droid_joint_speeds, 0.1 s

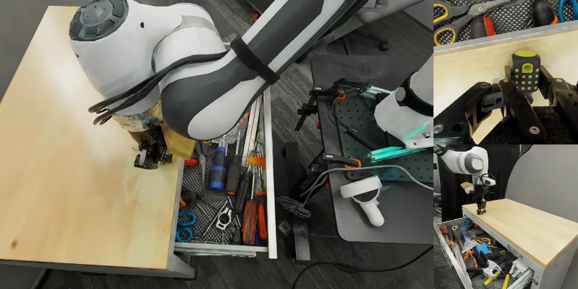R joints 13 27 7 -103 -4 129 30, 614 207 18, -1 0 -100, 16 99 0, 29. Camera 475 449 559, 4 -45 -89, -100 -8 0

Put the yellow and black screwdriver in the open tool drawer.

[-0.02, -0.13, 0.02, 0.02, 0.04, -0.14, -0.03, 0.99]
